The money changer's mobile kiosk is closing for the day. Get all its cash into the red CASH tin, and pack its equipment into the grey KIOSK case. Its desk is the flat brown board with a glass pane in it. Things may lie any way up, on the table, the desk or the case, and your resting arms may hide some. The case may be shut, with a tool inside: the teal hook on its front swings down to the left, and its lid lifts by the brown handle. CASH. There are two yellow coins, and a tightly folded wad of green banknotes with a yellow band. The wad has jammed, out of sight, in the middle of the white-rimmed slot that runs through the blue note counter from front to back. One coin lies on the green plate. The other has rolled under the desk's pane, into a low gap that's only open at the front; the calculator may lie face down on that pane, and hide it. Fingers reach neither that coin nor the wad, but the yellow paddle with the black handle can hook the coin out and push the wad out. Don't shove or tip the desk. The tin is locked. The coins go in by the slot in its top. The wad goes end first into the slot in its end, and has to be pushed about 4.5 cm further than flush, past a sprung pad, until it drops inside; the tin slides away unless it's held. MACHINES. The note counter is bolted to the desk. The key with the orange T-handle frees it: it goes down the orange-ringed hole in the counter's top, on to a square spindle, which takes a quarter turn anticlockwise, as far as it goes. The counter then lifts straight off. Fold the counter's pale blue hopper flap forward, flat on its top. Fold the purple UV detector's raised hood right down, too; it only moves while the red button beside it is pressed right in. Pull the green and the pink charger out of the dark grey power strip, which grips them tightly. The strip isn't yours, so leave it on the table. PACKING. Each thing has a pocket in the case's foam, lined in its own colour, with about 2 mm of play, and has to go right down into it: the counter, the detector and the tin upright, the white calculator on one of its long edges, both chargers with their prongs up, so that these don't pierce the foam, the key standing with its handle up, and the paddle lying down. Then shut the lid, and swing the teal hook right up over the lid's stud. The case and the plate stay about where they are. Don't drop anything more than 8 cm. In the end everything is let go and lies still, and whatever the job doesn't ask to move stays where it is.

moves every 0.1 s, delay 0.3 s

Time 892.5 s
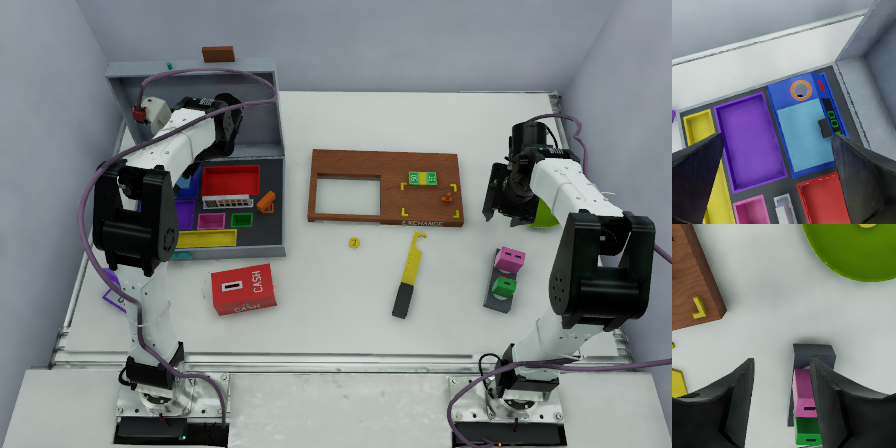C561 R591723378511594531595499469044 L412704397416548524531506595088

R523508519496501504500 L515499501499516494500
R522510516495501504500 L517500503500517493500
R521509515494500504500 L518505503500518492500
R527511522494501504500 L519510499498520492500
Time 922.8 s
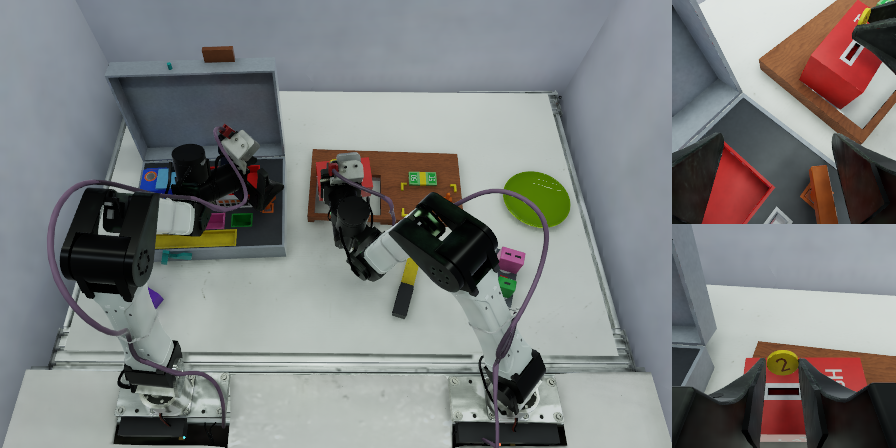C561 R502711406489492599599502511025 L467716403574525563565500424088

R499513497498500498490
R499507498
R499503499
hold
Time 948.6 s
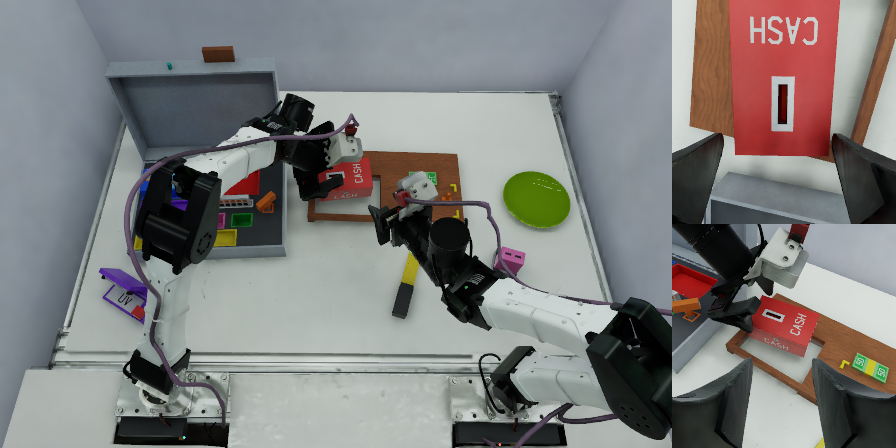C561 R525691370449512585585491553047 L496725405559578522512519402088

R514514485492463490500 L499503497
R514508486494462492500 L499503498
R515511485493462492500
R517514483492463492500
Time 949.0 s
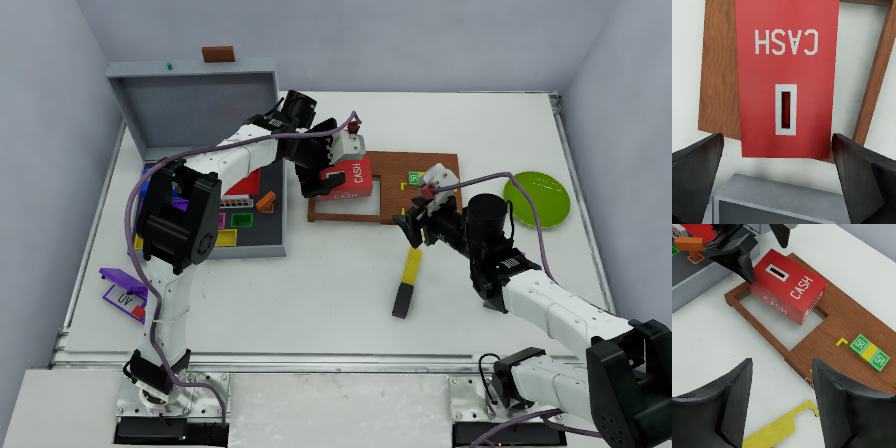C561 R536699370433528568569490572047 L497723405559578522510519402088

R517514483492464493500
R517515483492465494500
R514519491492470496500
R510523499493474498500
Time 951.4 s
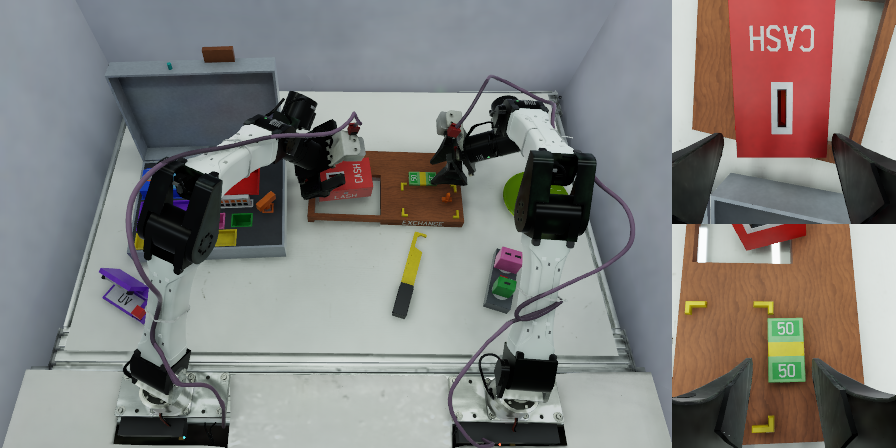C561 R555726410415552507506496600047 L497724405559578521510518402088

R500501496496499502500
R500500493496499502500
R499499490495499503500
R499499490496499503500
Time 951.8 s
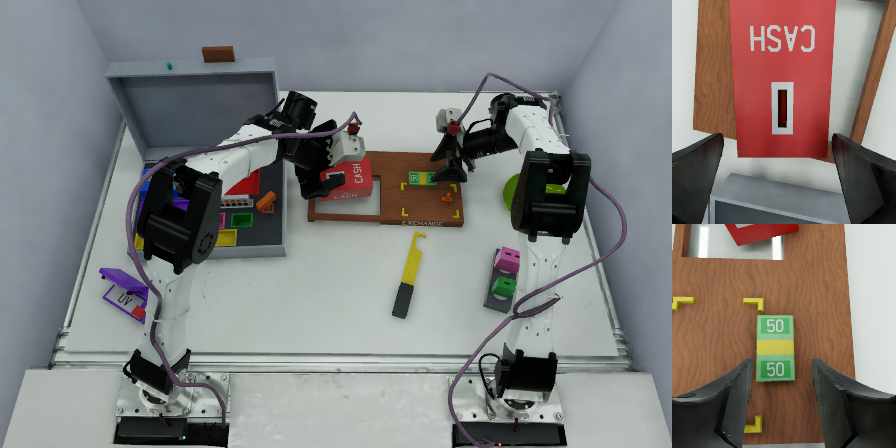C561 R555727413415552506505496600047 L497724405559578521510519402088

R499499491496499503500
R499499492496499503500
R499499493497500503500
R499499495498500503500
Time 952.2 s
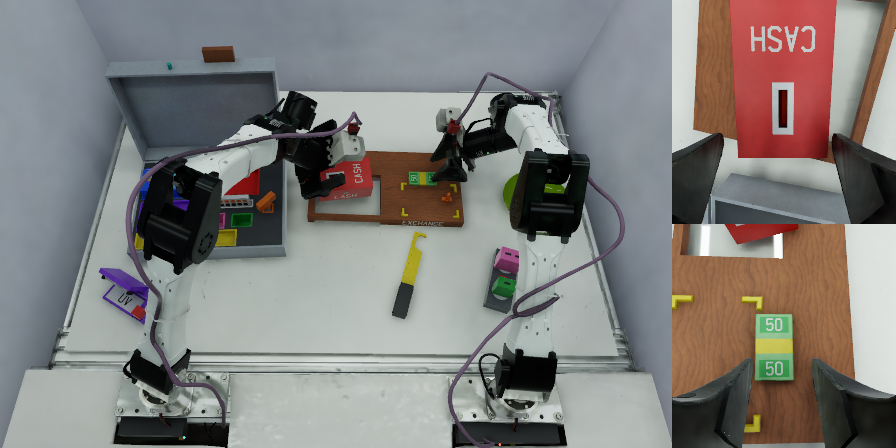C561 R556727412415552506505497600047 L497724405559578521510519402088

R498498497
R497498497
R497498498
R498498499
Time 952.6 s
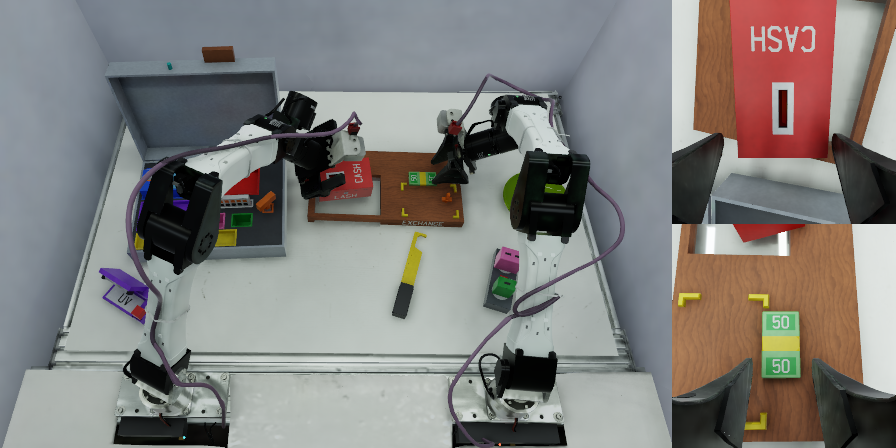C561 R556728411415552504504499600047 L497724405559578521510519402088

R499498500
hold
hold
hold
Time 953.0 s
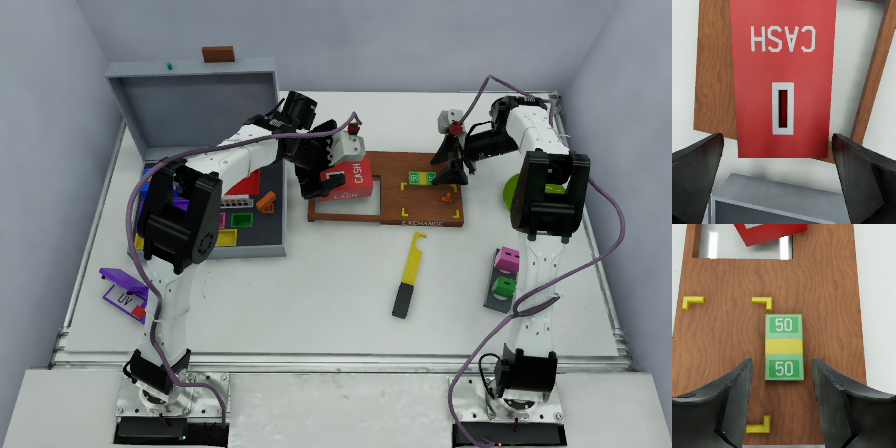C561 R555727411414550504504500600047 L497724405559578521510519402088

L501503500
L503506500
L504511501
L505516501
L505520501
L505520500
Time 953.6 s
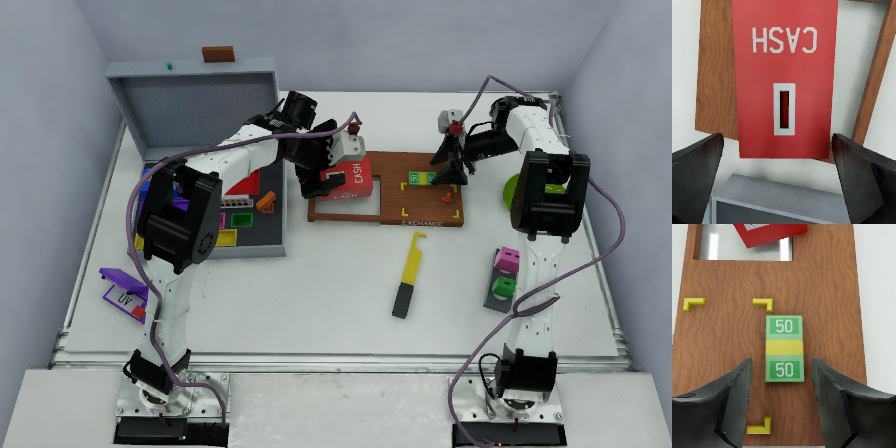C561 R555727410413550504504500600047 L498724405559578522510520402088

L503516499
L503514499
L502513498
L502515498
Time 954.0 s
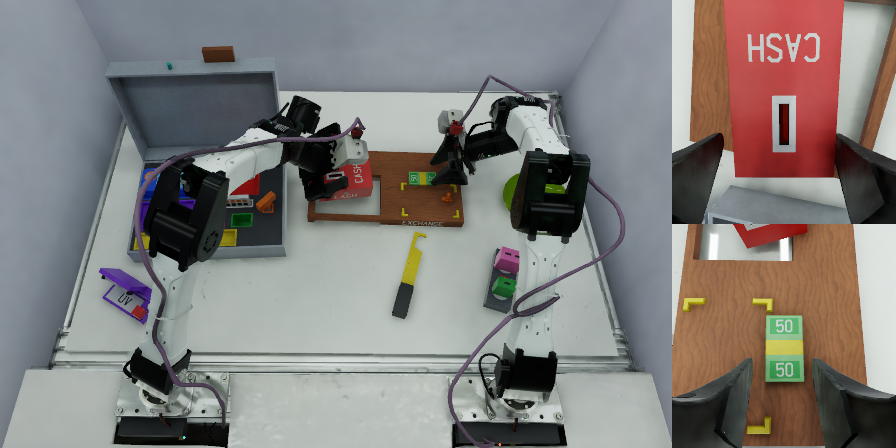C561 R555727410413550504504500600047 L500728406559578522509520402088

L501515497
L501515496
L501515497
L501513497
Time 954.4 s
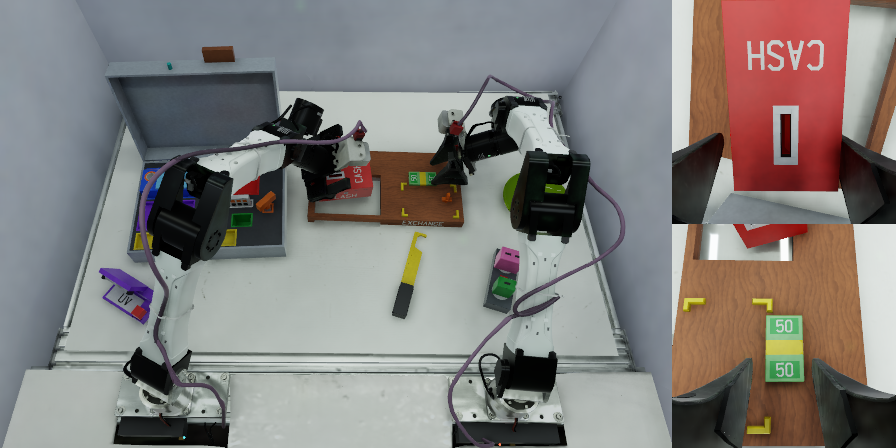C561 R555727410413550504504500600047 L501730407560577522509521403088

L500513496
L499510495
L498508495
L498507495
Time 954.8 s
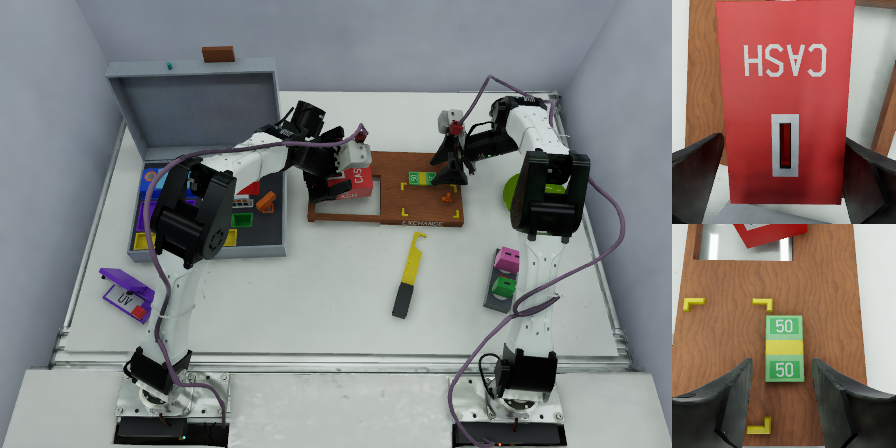C561 R555727410413550504504500600047 L501732407560577522509521403088

L498508494
L498508494
L498507495498500501471
L499504497499500500471
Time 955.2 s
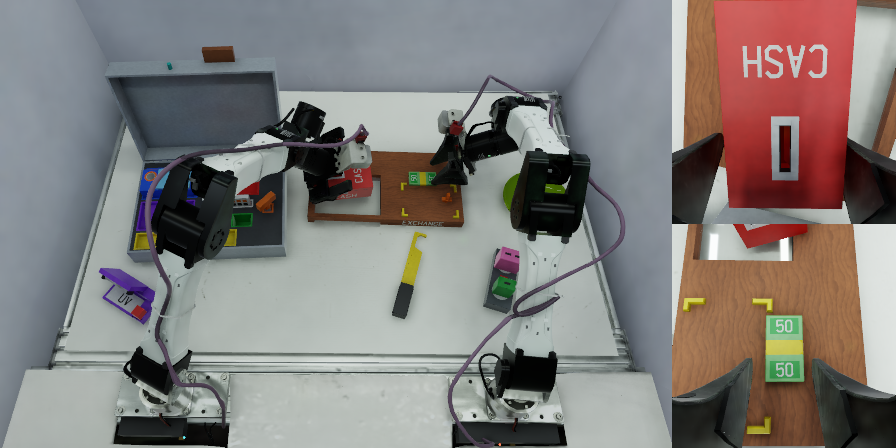C561 R555727410413550504504500600047 L501733407560577522510521403088

L500502499500500500479
L500501499500500500488
L499501499500500500488
L500501499500500500488
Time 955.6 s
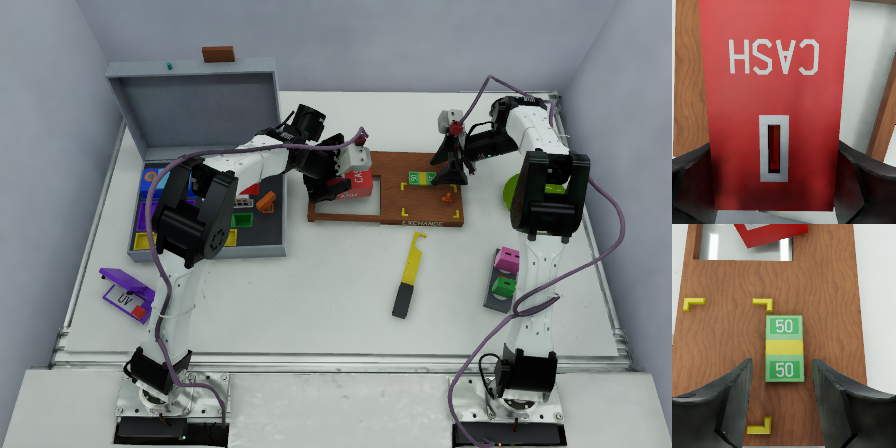C561 R555727410413550504504500600047 L501734406559578521510519402072

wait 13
R500504501
R501508501
R501512501
R501516501
R501516500
R500517500
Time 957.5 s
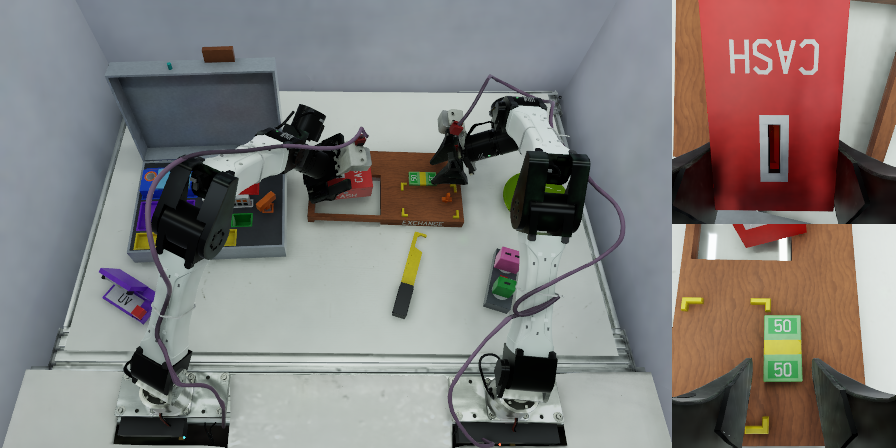C561 R555728411413550504504499600047 L501734406559578522510520402072

R500519499
R500520499
R500521498
R500523498497499500500
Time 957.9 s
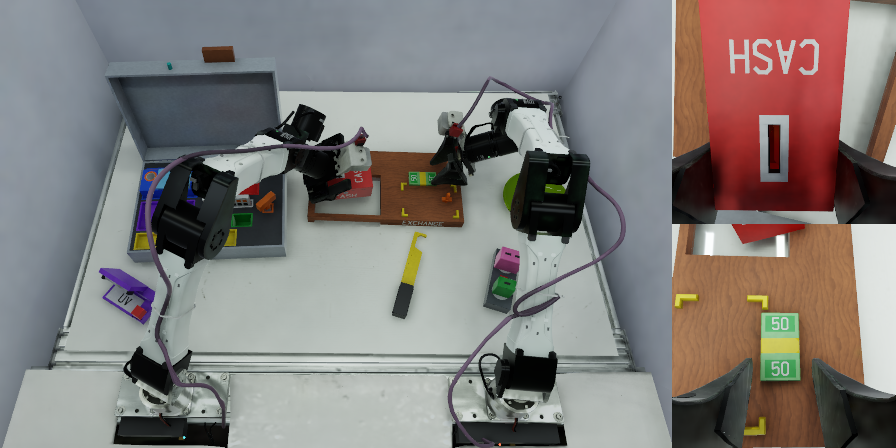C561 R556729411414550505504498600047 L501734406559578522510520402072

R500522497496499500500
R500520497496499500500
R500517498497500500500
R500514498
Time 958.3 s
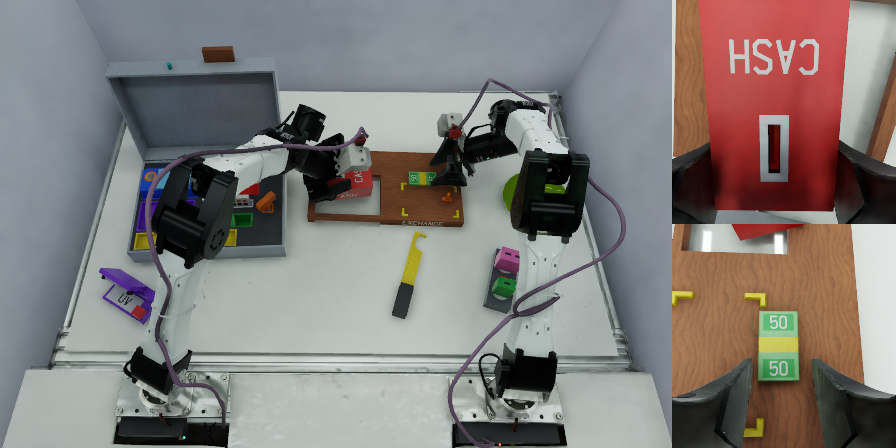C561 R556731412414550505504497600047 L501734406559578522510520402072

R500514498
R500513498497500500500
R500512498497500500500
R500511498497500500500
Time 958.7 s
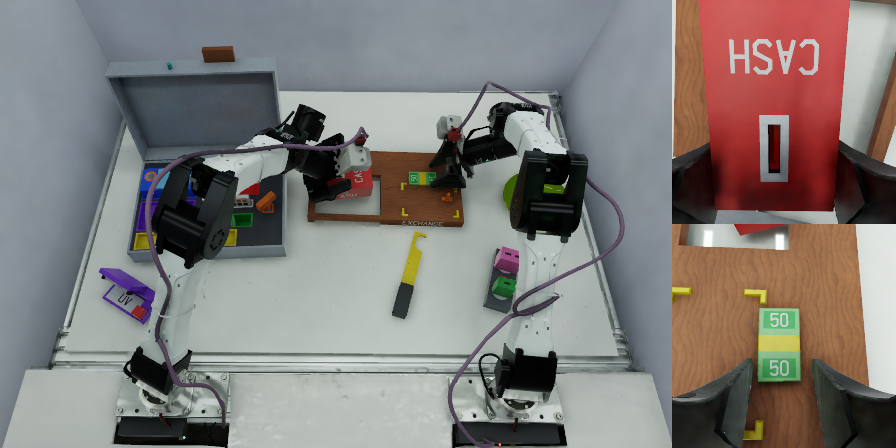C561 R556732412414550505504497600047 L501734406559578522510520402072

R500507499
R500505499
R500505499
R500505499
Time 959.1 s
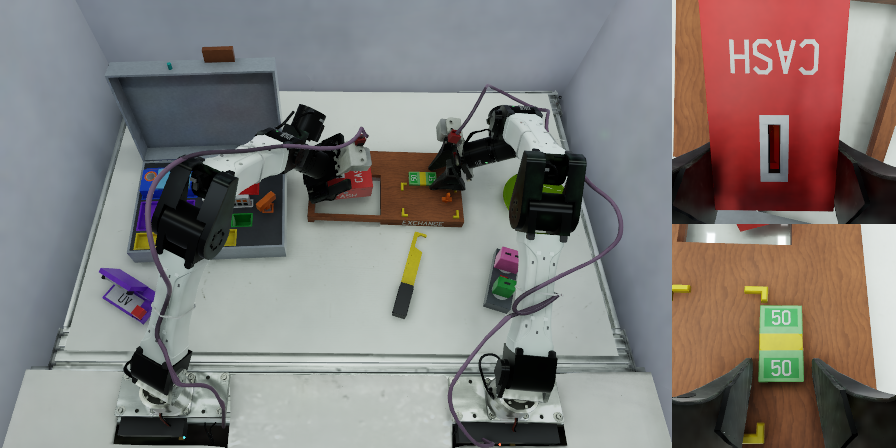C561 R556734411413549504504498600047 L501734406559578522510520402072

R500505499
R500504499
R500504499
R500504499
R501504499
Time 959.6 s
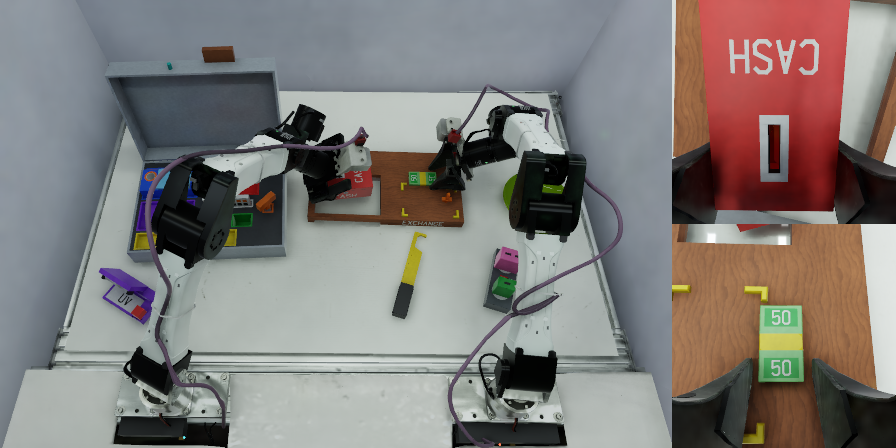C561 R556734411413549504504499600047 L501734406559578522510520402072

R501504499
R501504499
R501504499
R501505499
R501507499
R501506499
R501506499
R502506498
R502506499
R501506498499500498474
R501505499499499498474
R501505499500499498481
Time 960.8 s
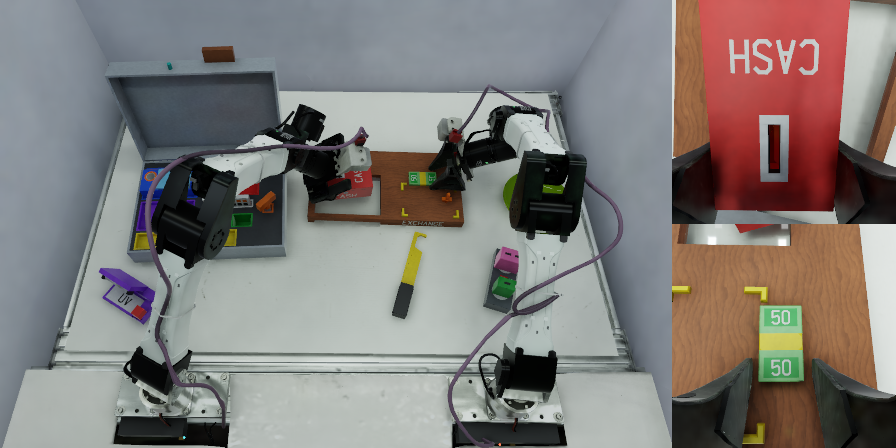C561 R556734411412548504505499600047 L501734406559578522510520402072

R501505499500499498487
R501505499500499498487
R501505499500499498487
R501505499
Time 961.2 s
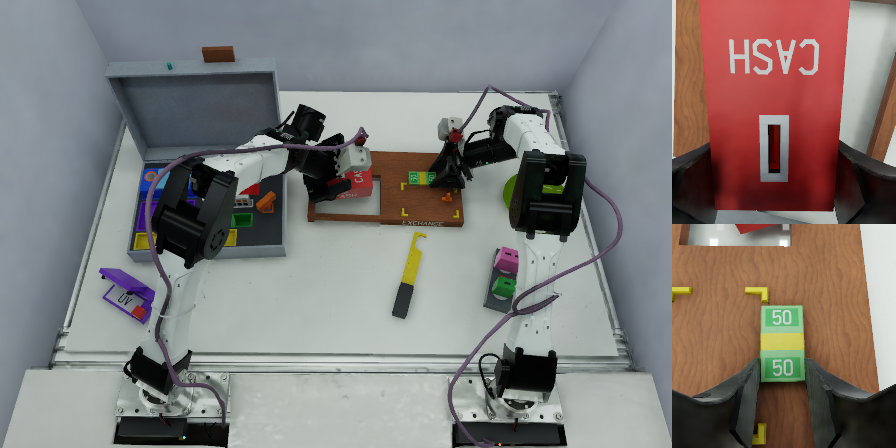C561 R556734411412548504505500600035 L501734406559578522510520402072

R501505499
R501505499
R501505499
R501505499
R501505499
R501505499
R501505499
R501505499
R501505499
R501505499
R501505499
R501505499
R501503499 L500498499
R501500499 L500496499
R501492499 L499486499
R500484500 L498477499
R491472495500499495490 L488461499502501502490
R482461490500498493490 L478446499504501503490
R472455485500498491490 L469435499507502504490
R463450480500498490490 L463427502509502504490
R469451487502499494490 L470435507510502502490
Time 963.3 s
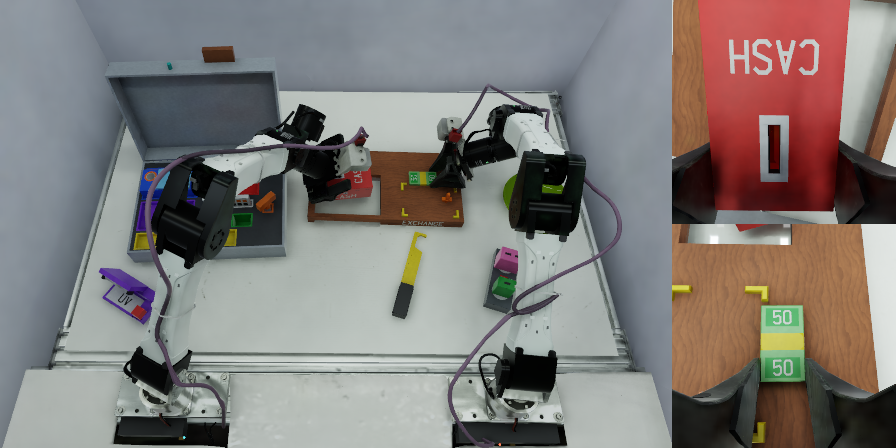C561 R556734411414551503504501600035 L500734405558579520508518402072

R460448485502499498490 L470436509512502501490
R461452487501498503490 L482449507511503500490
R464454481502501503490 L479444506512504501490
R471451480505504504490 L474437506513504501490
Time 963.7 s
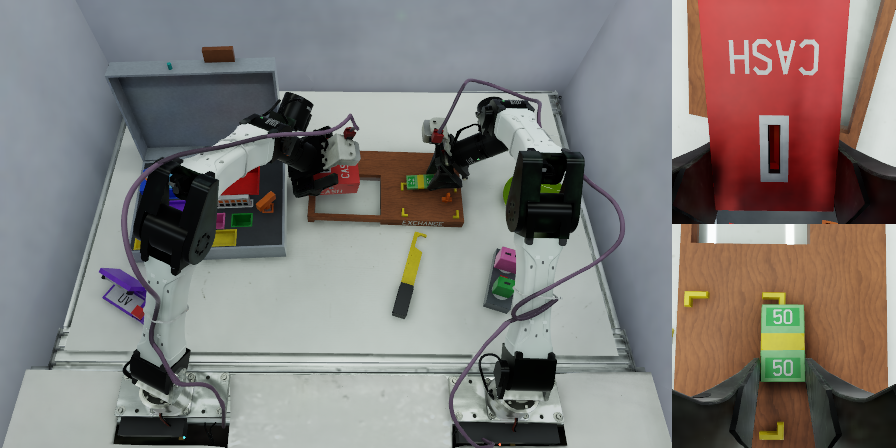C561 R550730407422563500503503600035 L491723404554582521508521402072

R471449475506506504490 L467431506514504502490
R475447487509505505490 L472437507513503501490
R471450488511505507490 L472436506514504501490
R472457483510507509490 L472435505514504501490
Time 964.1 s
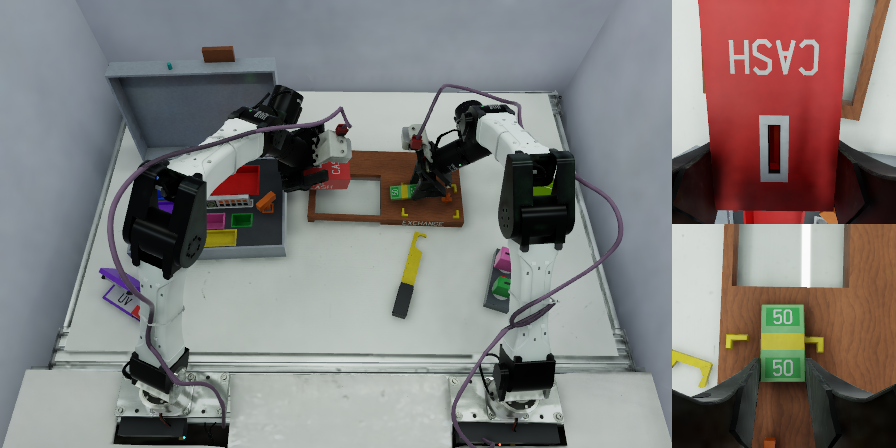C561 R542729396424565496503510599035 L485717404551583523504524403072

R472462471508509510490 L469430505515505502490
R475459483510507510490 L474434506514504501490
R473455488512507510490 L473430507515504501490
R472455488513507511490 L473430506516504501490
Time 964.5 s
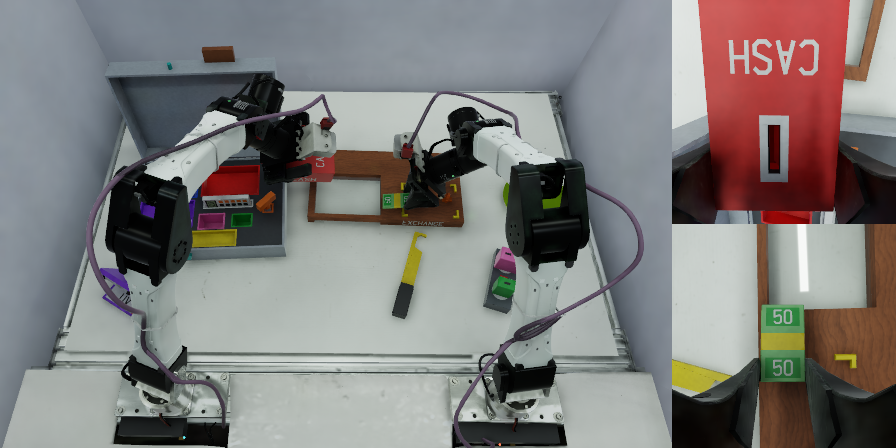C561 R537726387424565501509509599035 L477710404548584525501528404072

R471460475510508511490 L468428504516505502490
R474460482510506511490 L473435503514504501490
R473458486511506511490 L472432503515504502490
R473459485511507511490 L472432501515505502490
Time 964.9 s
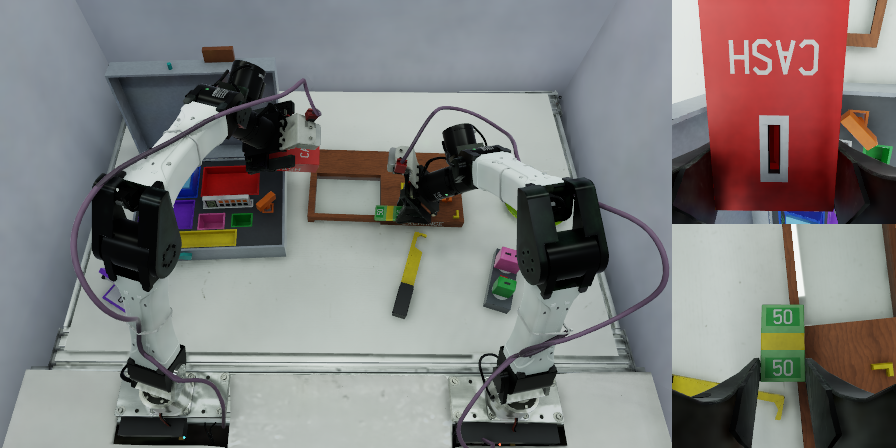C561 R532724378423563508516507598035 L469701405547584529498534406072

R471462474509508511490 L468430499515505503490
R474462481509505511490 L473436500514504502490
R473460483510506512490 L473436497514504502490
R473461482510508512490 L474437494514505502490
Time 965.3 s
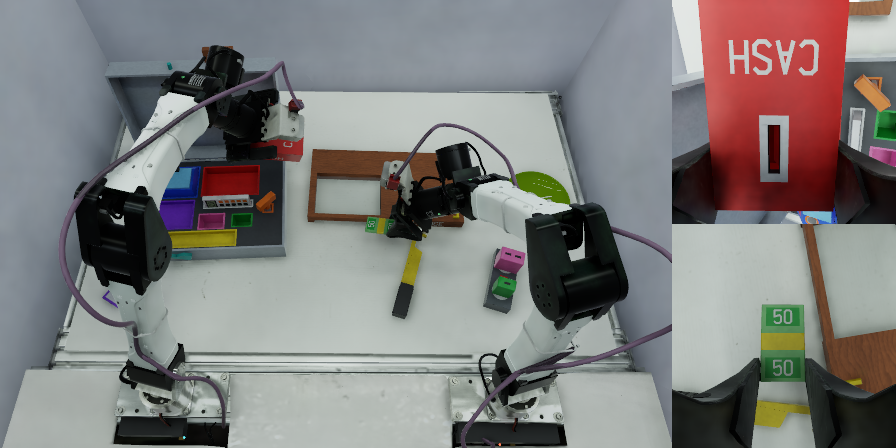C561 R526722369422561515523505597035 L462691406544583533494539408072

R471464470509508512490 L471436492514506503490
R468460467510508513490 L476447485511506501490
R469458472510510514490 L485459476507507498490
R470460473510511514490 L495473468503508496490
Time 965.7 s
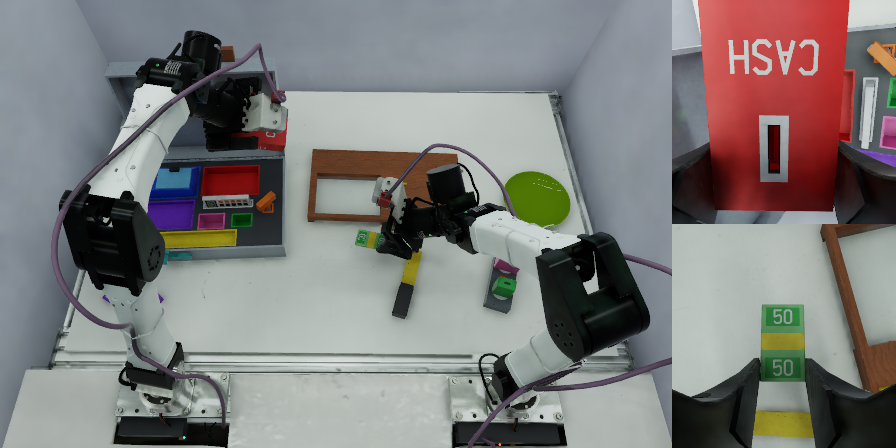C561 R521720359422558521529503596035 L454683406542583536491543410072

R471462472509511514490 L504488461498510494490
R471463472508511514490 L508499459495510492490
R472462473508512515490 L511504458494510491490
R478464484507510514490 L510496469498508492490
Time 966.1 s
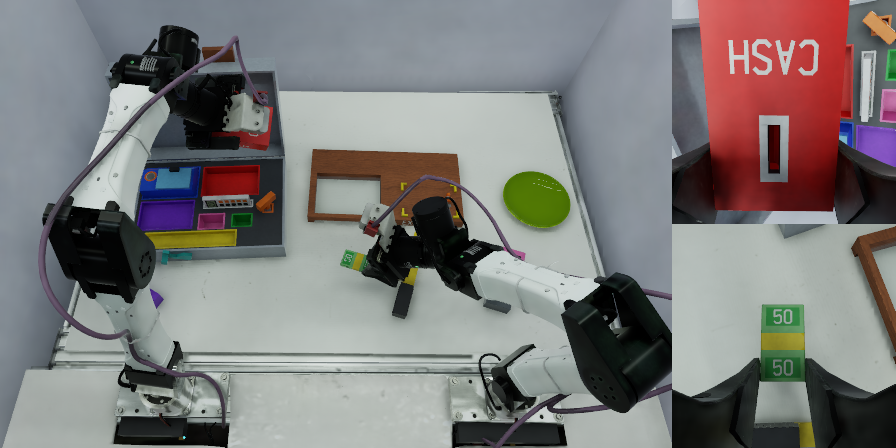C561 R513717347421554530535500594035 L449680400542584534487543411072

R480465488506510514490 L511494469498508491490
R480466490506510514490 L513494469498508490490
R477467485506509514490 L515501463496509489490
R480468487505506513490 L513496471498508490490
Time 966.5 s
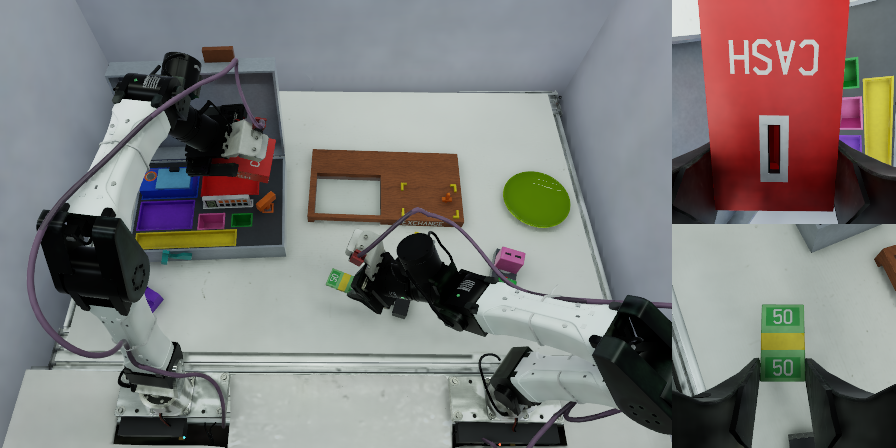C561 R507715337422551536541498591035 L451689390546586522483533407072

R482467498505506513490 L514496471497508490490
R483468506504505513490 L516497471497508489490
R479469506504503513490 L517503463495508488490
R478469503504500513490 L515498470497507489490
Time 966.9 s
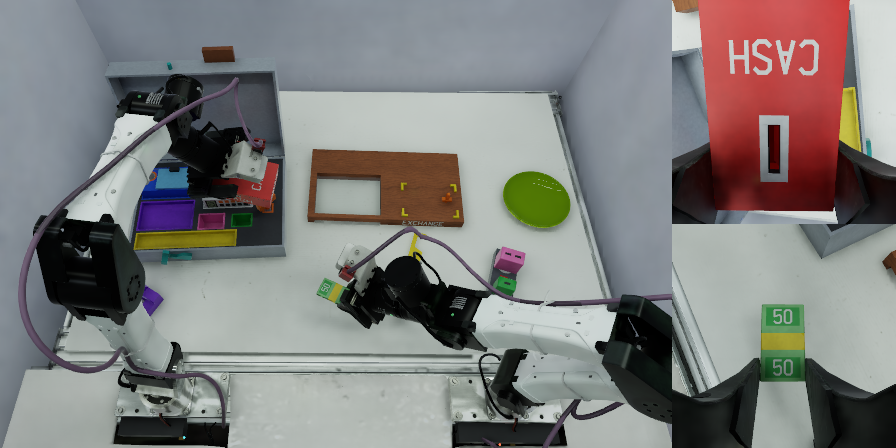C561 R504715333424550542547496588035 L452696382549586512479524405072

R477466504504499513490 L517497471497507488490
R475461505505498515490 L519498472497508488490
R473461505505498515490 L521505465494509487490
R475461504504498514490 L519499471495508488490
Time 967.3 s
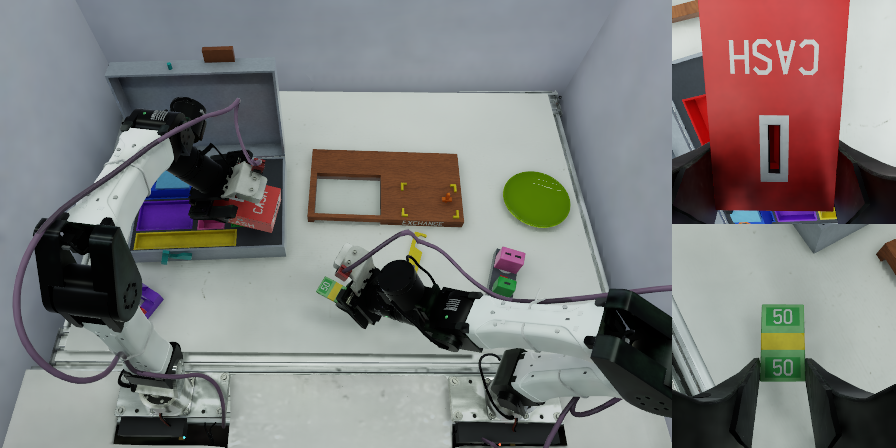C561 R503717333427551545550496587035 L453703372552585502477516404072

R478461503504498514490 L519500471495507488490
R480460502504498514490 L519499472495507487490
R481462501504498514490 L520503468494507487490
R482463501504498513490 L519500469494507488490
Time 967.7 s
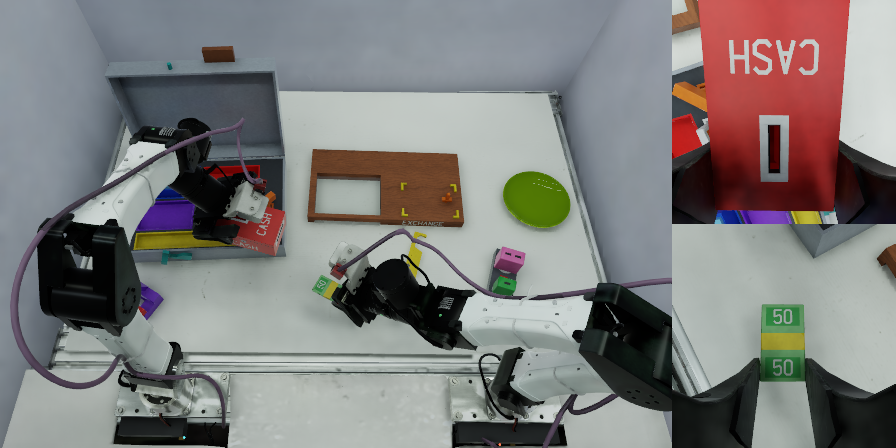C561 R501717335426550545550496586035 L455709364555583491472508404072

R482463501504498513490 L517492480497505489490
R484466500504498512490 L516489484498504489490
R489473500503498510490 L515488486498503489490
R494484499502498506490 L515490484497503489490
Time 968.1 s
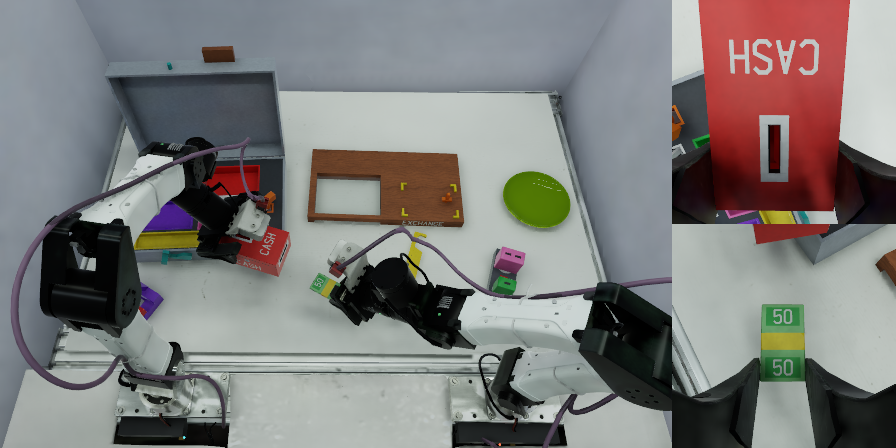C561 R499714335425547546550497586035 L457716356556581482467501406072

R498495499 L515490484497503489490
R500502499 L515489486497503489490
R501503499 L514488486497502489490
R501503499 L514488487497502490490
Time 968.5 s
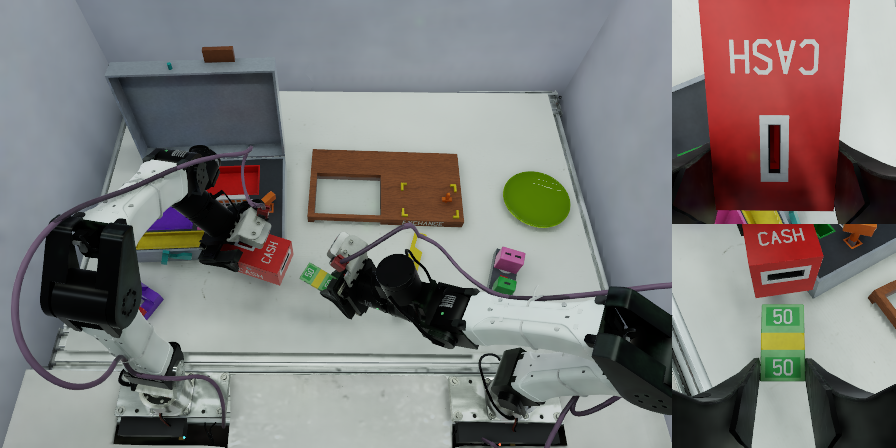C561 R496707336420538547550498587035 L458718353557579479466500406072

R501503500 L514489486497502490490
R502503500 L513488488497502490490
R502503500 L513486490498502490490
R502503500 L512484492498501491490
